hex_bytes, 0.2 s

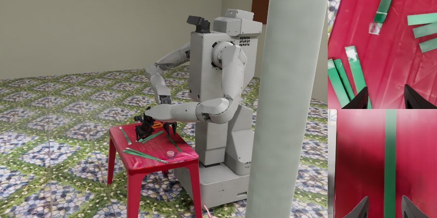R 52 824 1784, 22 89 -41, -94 8 -33, 35. L -142 800 1670, -35 88 31, 79 10 61, 38. Camera 870, 0 34 94, 100 0 0

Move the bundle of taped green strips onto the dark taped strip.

8008008008008008009DC6A082476D8337DB75292E
